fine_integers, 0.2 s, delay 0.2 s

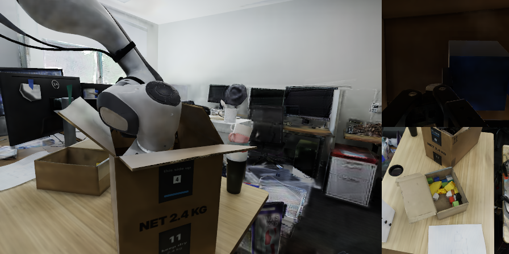R 517 -176 75, 28 43 -86, 82 -57 -2, 50. Camera 136 -593 382, 80 57 -20, 59 -81 5
51661,-17618,7541,-24803,-12936,-6796,5044

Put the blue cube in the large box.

51573,-17537,7746,-24838,-12970,-6710,6461
